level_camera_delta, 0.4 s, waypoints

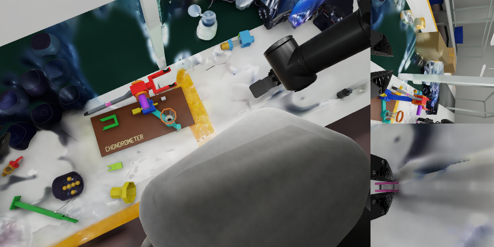R 402 859 349, 44 87 23, -46 0 89, 17. L -449 589 97, 61 18 77, 79 1 -62, 22. Camera 873, 0 98 20, 100 0 0

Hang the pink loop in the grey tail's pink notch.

R500458499500500500483 L500501499500500500502
